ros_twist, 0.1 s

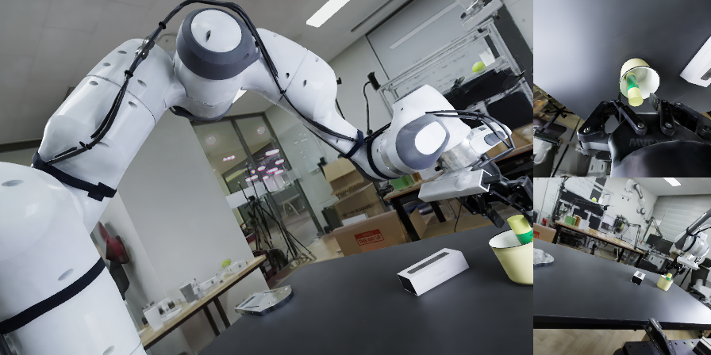R 684 -317 115, 25 -12 -96, 42 91 0, 60. Camera -64 -460 381, 72 70 6, 65 -63 -44

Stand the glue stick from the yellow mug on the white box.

twist: {linear: {x: 0.000, y: 0.000, z: 0.000}, angular: {x: 0.00, y: 0.00, z: 0.00}}
gripper: {position: 0.055}
